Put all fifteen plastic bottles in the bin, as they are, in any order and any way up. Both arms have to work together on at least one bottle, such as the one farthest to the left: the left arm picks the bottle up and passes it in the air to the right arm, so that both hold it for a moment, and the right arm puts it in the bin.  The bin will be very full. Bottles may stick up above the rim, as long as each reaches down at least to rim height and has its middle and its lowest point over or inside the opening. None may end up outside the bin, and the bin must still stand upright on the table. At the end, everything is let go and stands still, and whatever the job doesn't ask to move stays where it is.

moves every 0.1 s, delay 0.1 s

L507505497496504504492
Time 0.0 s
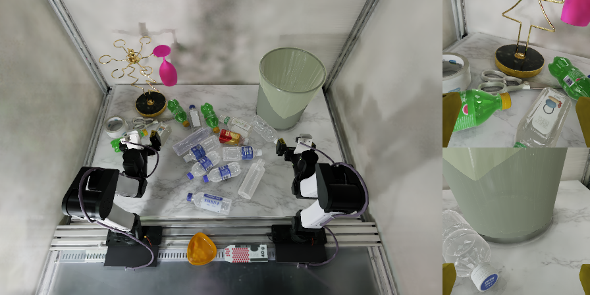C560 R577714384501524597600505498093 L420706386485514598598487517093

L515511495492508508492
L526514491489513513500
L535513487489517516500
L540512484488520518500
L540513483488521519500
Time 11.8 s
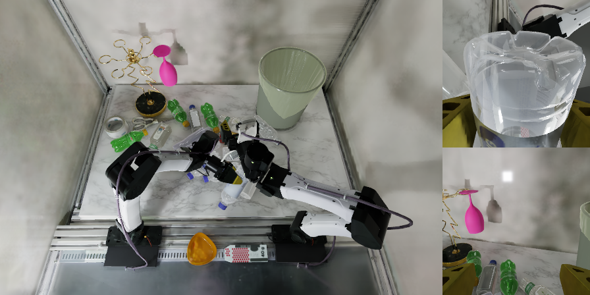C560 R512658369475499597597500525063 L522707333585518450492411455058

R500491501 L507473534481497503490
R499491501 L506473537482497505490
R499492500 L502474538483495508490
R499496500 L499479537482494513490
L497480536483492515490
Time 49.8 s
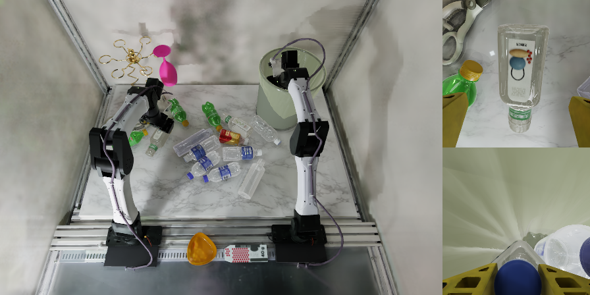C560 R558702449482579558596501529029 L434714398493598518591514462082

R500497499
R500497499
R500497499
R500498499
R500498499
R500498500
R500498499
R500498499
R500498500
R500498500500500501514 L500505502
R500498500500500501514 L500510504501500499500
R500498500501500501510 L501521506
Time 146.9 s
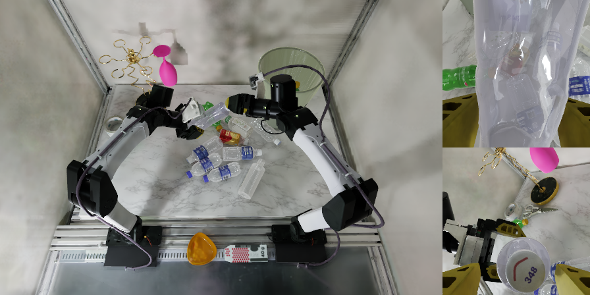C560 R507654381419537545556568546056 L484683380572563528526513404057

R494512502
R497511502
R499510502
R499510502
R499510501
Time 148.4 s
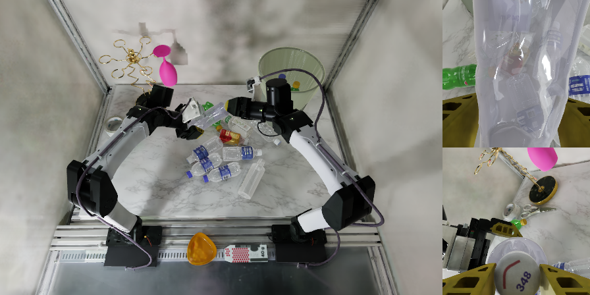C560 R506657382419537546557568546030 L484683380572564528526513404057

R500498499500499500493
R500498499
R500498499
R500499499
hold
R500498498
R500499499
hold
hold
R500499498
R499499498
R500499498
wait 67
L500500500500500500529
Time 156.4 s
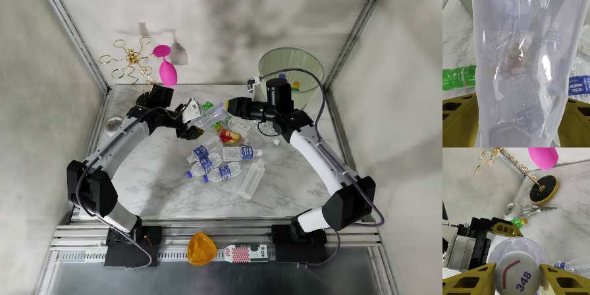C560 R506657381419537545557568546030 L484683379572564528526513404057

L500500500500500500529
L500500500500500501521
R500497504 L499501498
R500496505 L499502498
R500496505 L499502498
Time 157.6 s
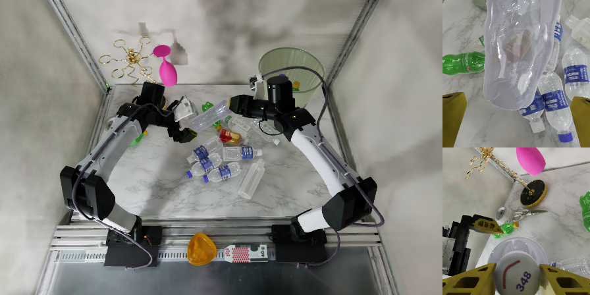C560 R509655384425541553564565541030 L476679377568567529530511405085

R540475517504525485490 L494496481491487508500
R534484512502520487504 L499502485491489506500
R533487513501520487500 L503505486491488506500
R533489514500520487490 L505504486492488506500
R529490515500518488490 L506503486493489505500
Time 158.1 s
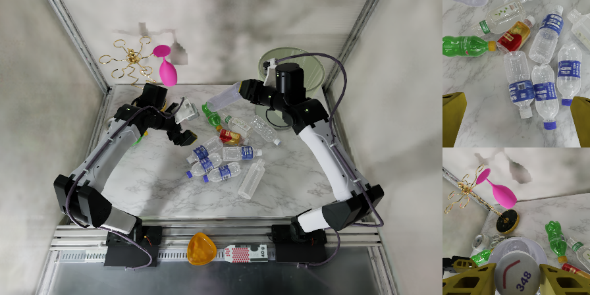C560 R522639389447542574581552528030 L477678372559574532542506409085

R528491519500518487504 L507504486493489505500
R529495521499519486500 L508505486493488506500
R527499521498518487490 L508505487494490506500
R530496520499518487490 L509507487493490506500
R533493521500518487504 L510509489493489506500
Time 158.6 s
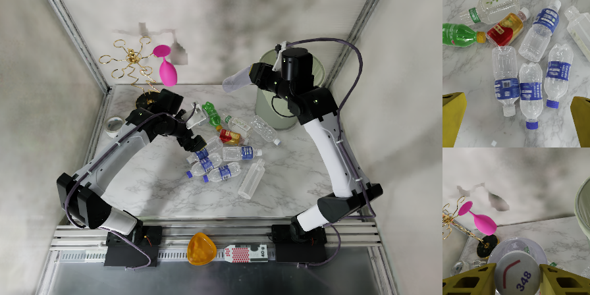C560 R529628394465539585588544517030 L483680367552579532548503413085

R531494522500517487500 L510510490493489506500
R534495524501518487490 L512515489492490507500
R538497526500518486490 L513519490491490507500
R538498526500518486504 L512519491491490507500
R540502529499517486500 L513519490492490508500
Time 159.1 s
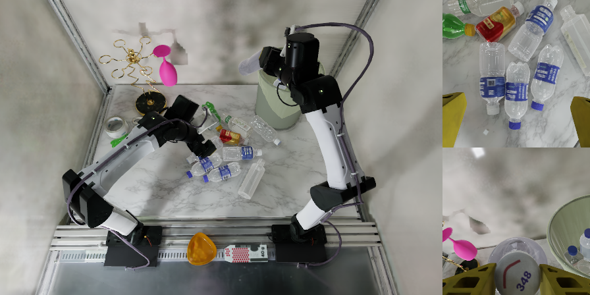C560 R538617400483534593594534505030 L490683362546583531555500417085

R542508531497517486490 L514518490492490508500
R541513532496516487490 L513517491493491508500
R538526533492514487504 L512519491493491508500
R534539532488512488500 L511519490493490508500
R534545533486511489490 L512519489493490508500
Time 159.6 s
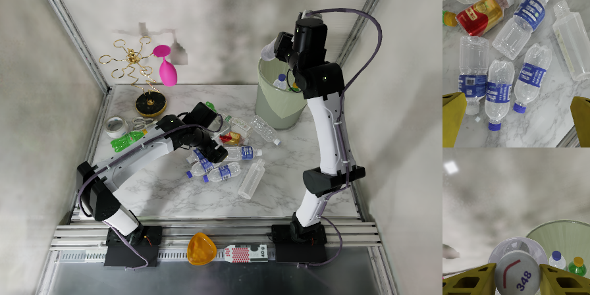C560 R551614409502531595597523491030 L498688358540587528561497421085

R530552531484509491490 L512519489493491508500
R526556528483507492504 L511519490493491508500
R522558526483506493500 L510520490493491509500
R517549520485504494490 L506517492494492508500
R515553520484504495490 L506517492495492508500
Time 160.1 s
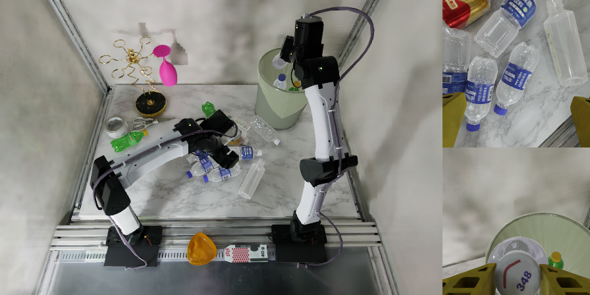C560 R560626419512542590597514481030 L505693354534591525567495426085

R515558521483503496504 L506517491495492509500
R516562523482503496500 L509519490494492509500
R514554519484503497490 L506518491495493509500
R512556518484502498490 L504519491495493509500
R511556517484502499504 L505519491495493510500
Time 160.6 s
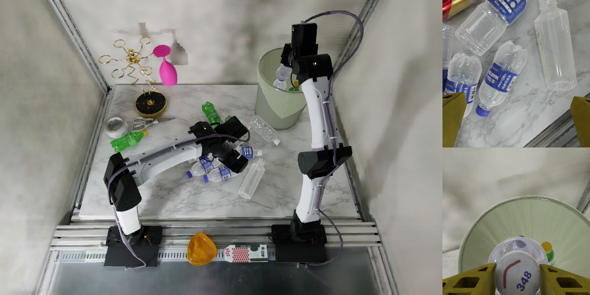C560 R564640425516553583597508476030 L512697350529593522572494431085

R513559518484502499500 L508520490495492510500
R512554516485502499490 L505519491495494509500
R511557515485503499490 L502520490495493510500
R509558514485503500504 L503520490495493510500
R510561516485504500500 L507520489495492510500
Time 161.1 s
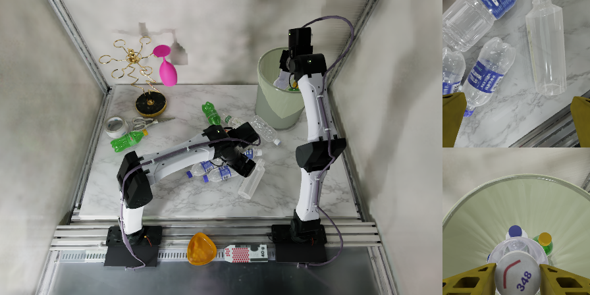C560 R567654431518562576597504474030 L517701347524595519577493436085

R509556513486504501490 L503520489496494510500
R513558511485505500490 L501521489496493511500
R516558509485507500504 L501521489496492511500
R519561509485508500500 L505522489495492511500
R517556507487508499490 L501521489496493511500
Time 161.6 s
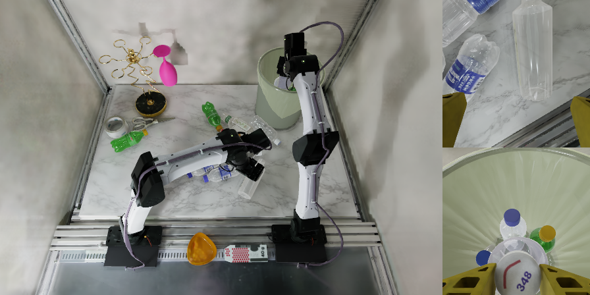C560 R569668436519569569596501472030 L524704344521596517581493442085

R523554501486510498490 L499521490496493511500
R527548498487510497504 L496520490496494511500
R531548496487511495500 L497518492497494510500
R531547495487511495490 L495519491497495511500
R528545494487511495490 L494518492497496511500
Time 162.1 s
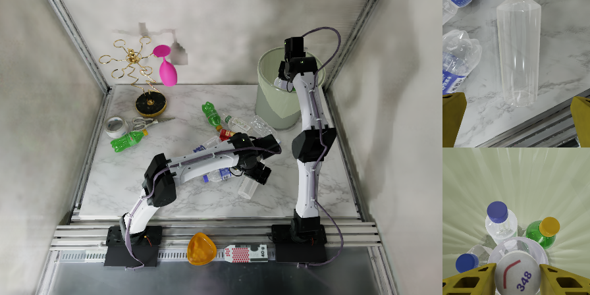C560 R573677438523574564595498468030 L530708341517597514585493447085

R525542495488510495504 L492516494498497510500
R524543494487509495500 L491515495498497510500
R524541493487509495490 L490515495498498510500
R524539492488509495490 L492515495498498509500
R522537493488509495504 L492516494498498509500
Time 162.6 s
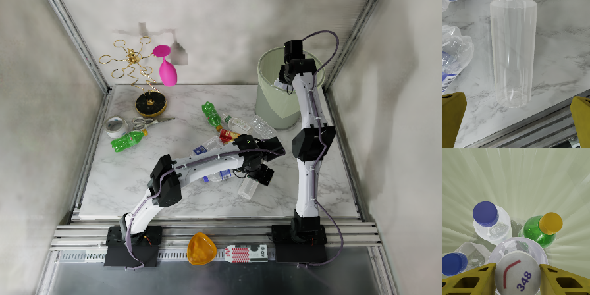C560 R575682438525577559594496466030 L532710340516598513586493450085

R522535493489508495500 L492516493498498510500
R521536492489508495490 L492515494498499509500
R521534492489508495490 L490514495498499509500
R521533492489508495504 L488514495498499509500
R521530492490508495500 L488513496499499509500
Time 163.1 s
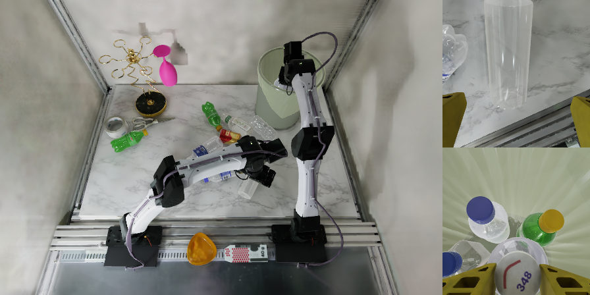C560 R576685438526578557594495465030 L533711339515598513587493451085

R521529493491508495490 L488513496499500509500
R521527493491508495490 L488513496499500509500
R520527493491507495504 L489512497499500508500
R519525493492507495500 L491507499500500506500
R515516494494505496490 L494502500500500503500
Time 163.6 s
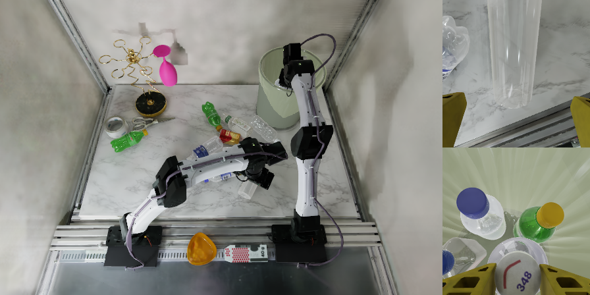C560 R578689437529580552592491462030 L531714338509599511587498451085

R507506496498503498490 L498499501
R498502499500500500504
R493502500
R491497502502498502490
R492494502502498502490
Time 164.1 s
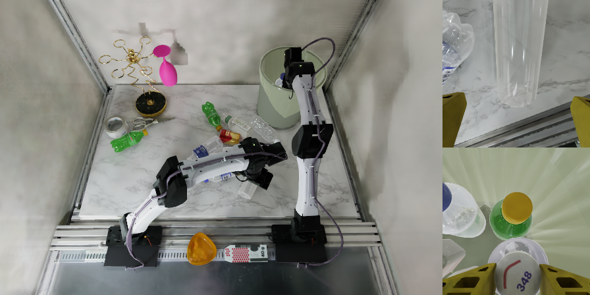C560 R583694435536581546589485458030 L530714338507599511587499451085

R494494502502498502504
R494494502502498502500
R494494502502498502490
R494494502502498502490
R494494502502498502504
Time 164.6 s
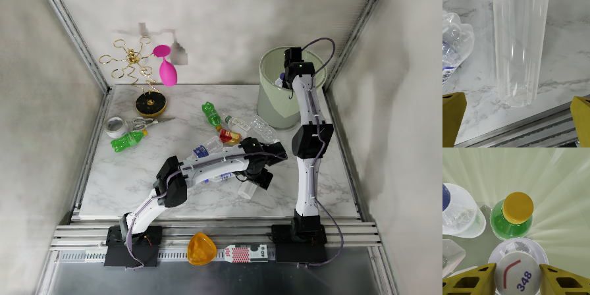C560 R583694435535581546590485458030 L530714338507599511587499451085

R495494502502498502500
R496494501502499502490
R497494501
R498494500501499500504
R499495500
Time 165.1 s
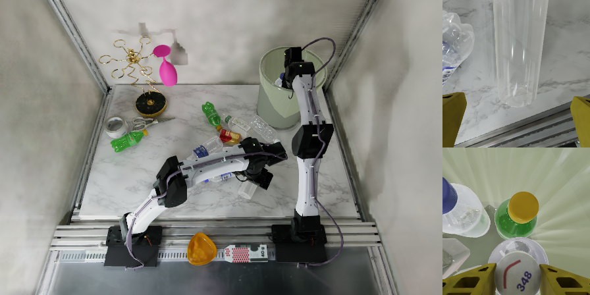C560 R582694436533582547590487459030 L530714338507599511587499451085

R500495499501500500490
R500495499
R501495500501500499504
R502496500
R503498500500501499490
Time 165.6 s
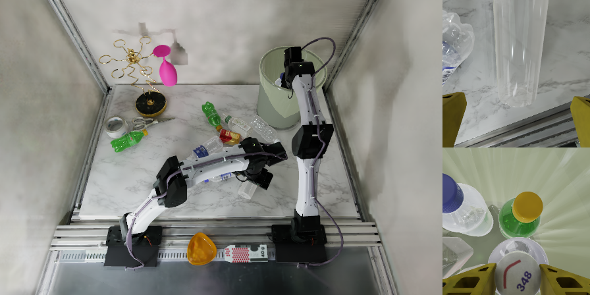C560 R581693436532582548591488460030 L530714338507599511587499451085

R503498500
R503498499500501499504
R503504498
R503506497498501499490
R503506497
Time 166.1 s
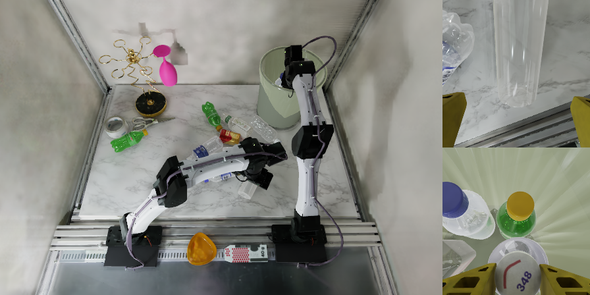C560 R581691437532581550591489460030 L530714338507599511587499451085

R503506497498501499504
R503504498
R502501499499501499490
R502500499
R502500499500500499504
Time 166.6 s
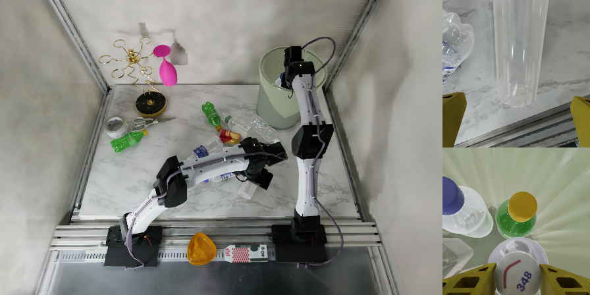C560 R581692436533581548591488459030 L530714338507599511587499451085

hold
R501500500500500500490
R500497502
R500497502501500500504
R500496502
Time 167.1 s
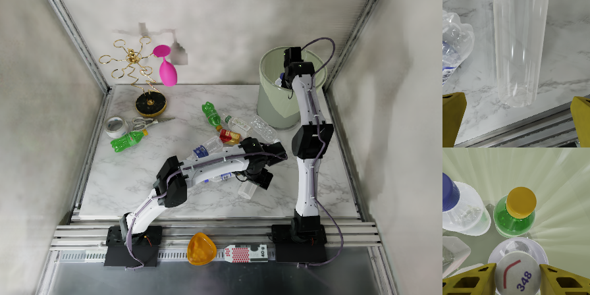C560 R582693435533582547590487459030 L530714338507599511587499451085

R500497502501500500490
hold
R500506499498500500504
R500506499
R500506499498500500514 L499503498500501500500
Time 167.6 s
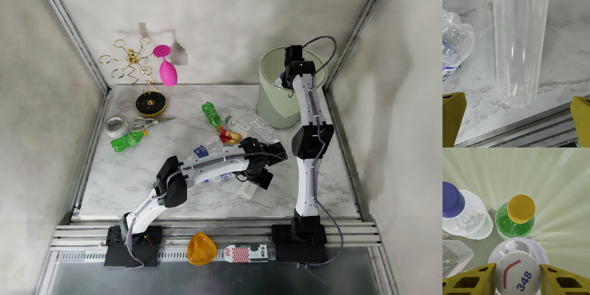C560 R582691436533580549590488459030 L530714338507599511587499451085

R500506499498500500514 L499506496501502499500
R500507500498500500510 L499518497
R500507500 L502523499501503498500
R500507500 L508522502502503496500
R500509500 L512523505503503494500
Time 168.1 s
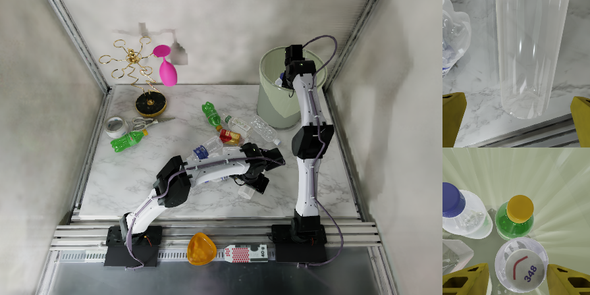C560 R582690436533580550590488459043 L527723336502600509587503451085

R502499505502499500500 L512525506502502494500
R503488510507499500500 L510529506502502496500
R497474511510495500500 L509524506502502497500
R490460511513492500500 L507521504501502498500
R488453509514490500500 L504515503
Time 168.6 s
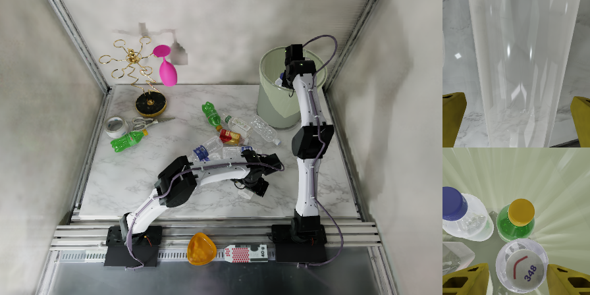C560 R582689437533579551591488459043 L529733337505599510587501450085

R485443500514488501500 L503508502
R481434491514485503500 L502505502
R478429484514484503500 L501503502
R477431478513482504500 L500503501
R476439474512482504500 L500503501
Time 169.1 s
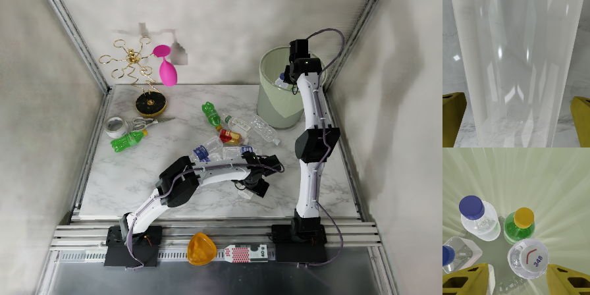C560 R579675433526575560595492469043 L531735338506599511586500450085

R475447471510481505500 L499503501
R475452473510482505500 L500502501
R477456476510483504500 L499502501
R480462480509485504500
R482467483509486504500
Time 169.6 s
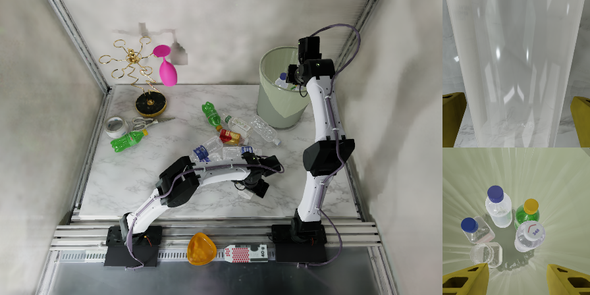C560 R575664422515575565598495482043 L530736338506599511586500449085

R483470486509488503500
R486474490508490503500
R488473493509491503500
R489473493509492503500
R489473491509492502500
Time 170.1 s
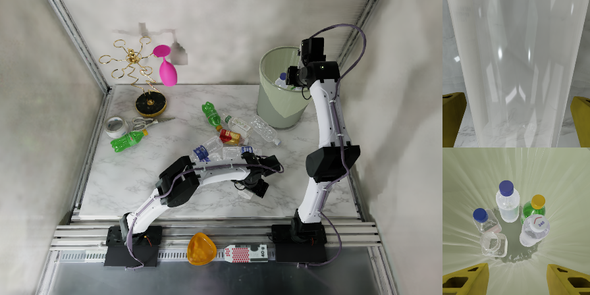C560 R572662418509575566599497489043 L530736338506599511586500449085

R490471490509493502500
R491471490509493502500
R490472490509493503500
R491476492508493503500
R491478494508494502500
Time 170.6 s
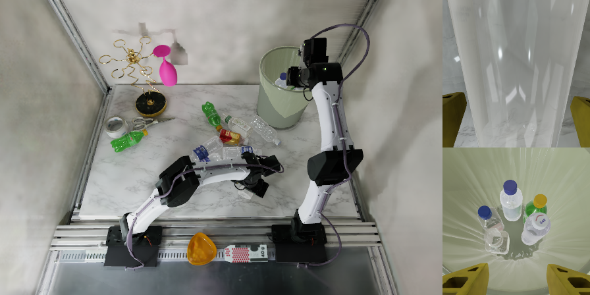C560 R571659415507574567600498492043 L530736338506599511586500449085

R492479496508494502500
R493480497507495502500
R493478498508495502500
R493478498508495502500
R494479498508496502500
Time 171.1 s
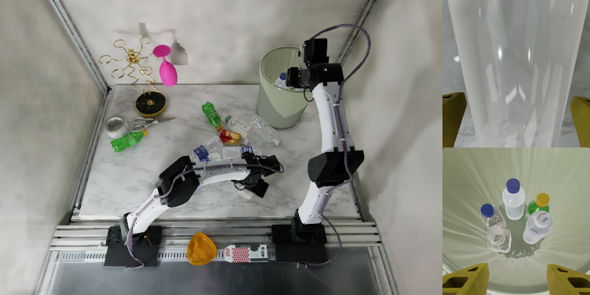C560 R571658414505573568600498494043 L530736338506599511586500449085

R496484499506497501500
R497493502503498501500
R499502503
R500505503
R500506502
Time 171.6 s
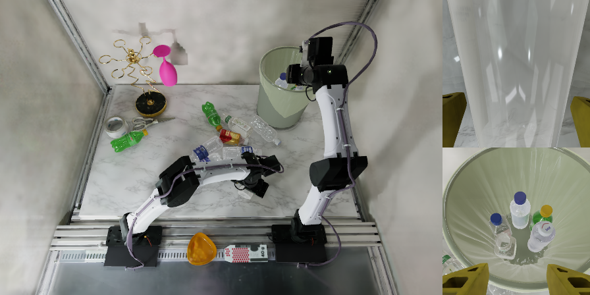C560 R569652413501568573600500498043 L530736338506599511586500449085

R500506502
R500505502
R501505502
R501505502
R500505502
R500505502
R500505502
R501504501
R501502500
hold
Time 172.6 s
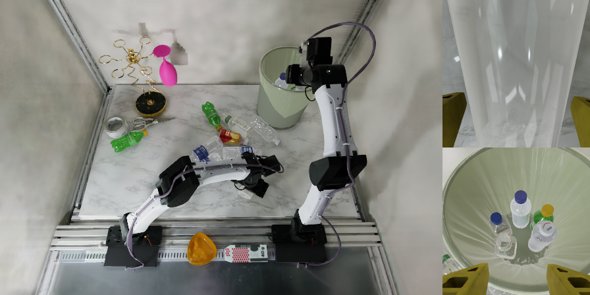C560 R569653414501569572600500498043 L530736338506599511586500449085

hold
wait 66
R494499496500499502519 L500500500500500500463
R488499493499497505519 L501500500500500500463
R481498487498496507511 L500500500500500500480
R474496481498494510500 L501500500500500500492
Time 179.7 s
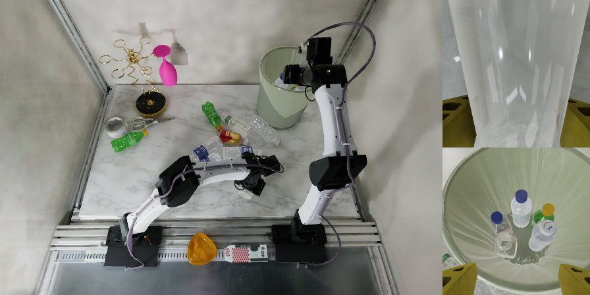C560 R568654414500569572600501499061 L530736338506599511586500449057

R468494476498493511500 L501500500500500500492
R465492473498492512500 L501500500500500500492
R465493473498492512500 L495489498499500502490
R466496474497492512500 L489478496498500505490
R469499476496493511500 L491463499500501503490
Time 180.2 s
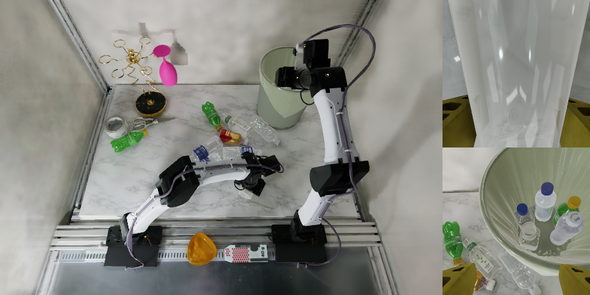C560 R557651406485570570599513508062 L530736338505599511586501449057

R472500478496493511500 L493452502502502501490
R474500480496494510500 L494447505504502499490
R474500479496494510500 L493443513509505495490
R471498478497493510500 L492440522514506491490
R475499479497494509500 L492449523514506492490
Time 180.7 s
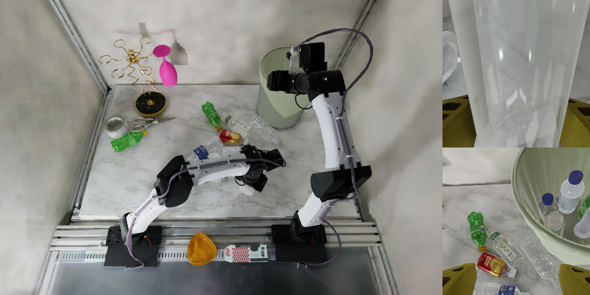C560 R550651401475570567597522513062 L530724339508599513585500447057

R475498479497493510500 L486456527517507491490
R473497478497493510500 L485463531519508491490
R477499482497494509500 L488472525517507493490
R476498481497494509500 L490465530519507490490
R476498481497494509500 L489462532522507487490
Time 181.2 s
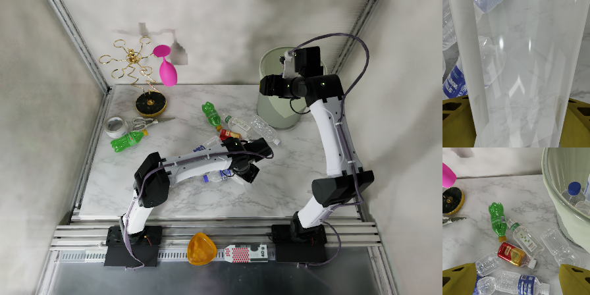C560 R542650395464569563593531519062 L523712346516596525581502442057

R478498482498495508500 L486466529520507489490
R475497481498494509500 L484461533522507488490
R474496481498493510500 L486459536524507486490
R477495484499494509500 L487466530521507488490
R475494484499494510500 L486464532523507488490
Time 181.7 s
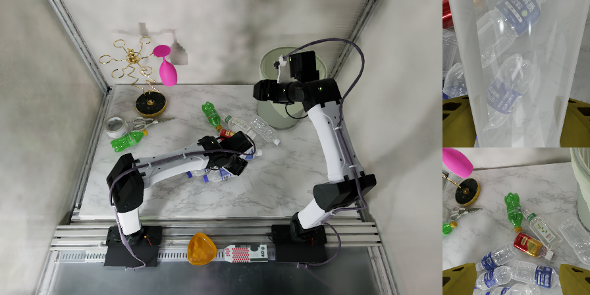C560 R534651389455569557589539523062 L511705355527588540577505436057

R473493483499493511500 L486461534525508487490
R476492486500494510500 L489465528522506488490
R474491485501493511500 L488460531524507487490
R472490484501493512500 L489457532526508486490
R476491487501494510500 L493463526522507488490
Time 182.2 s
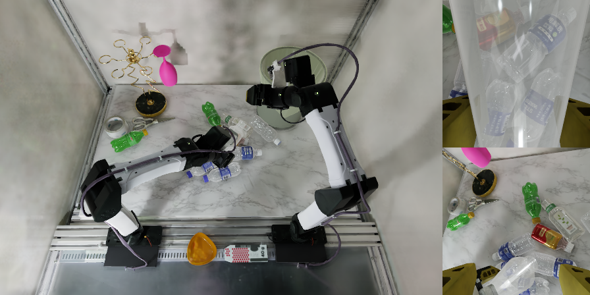C560 R527651383446567551584547527062 L502700364537576553573511433057

R476489488501494510500 L495459525523508487490
R478490489501494510500 L500457523524510487490
R478492489501494509500 L499460520522510487490
R481492490501495508500 L499458521522508488490
R485491492502496507500 L504458518521508488490
